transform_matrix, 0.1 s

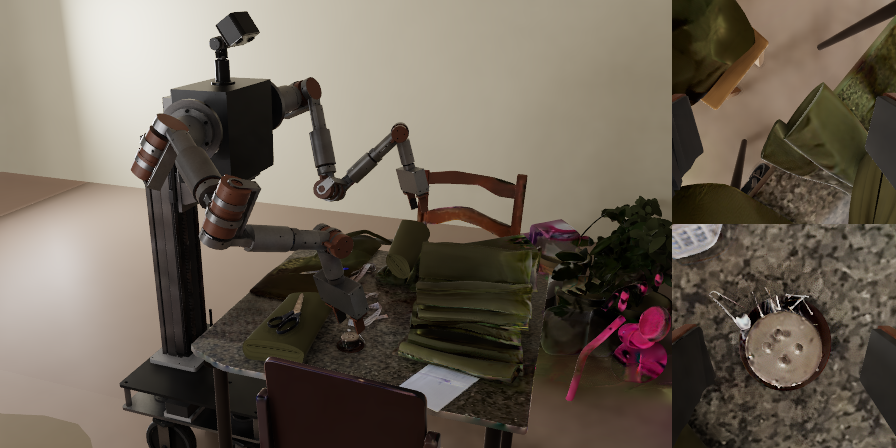R 459 -298 71, 16 29 -94, 86 -50 0, 66. L 463 450 154, 27 1 -96, 63 -76 17, 72. Camera 940 -1742 900, -32 88 -34, 94 34 0
right matrix: 0.476 0.864 0.163 0.459 0.814 -0.503 0.288 -0.298 0.331 -0.005 -0.944 0.071; gripper: 0.066
left matrix: 0.728 0.629 0.275 0.463 0.651 -0.759 0.014 0.450 0.217 0.169 -0.961 0.154; gripper: 0.072

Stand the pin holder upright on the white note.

right matrix: 0.475 0.865 0.162 0.458 0.816 -0.502 0.287 -0.298 0.330 -0.005 -0.944 0.069
left matrix: 0.727 0.629 0.277 0.463 0.651 -0.759 0.014 0.450 0.219 0.170 -0.961 0.154
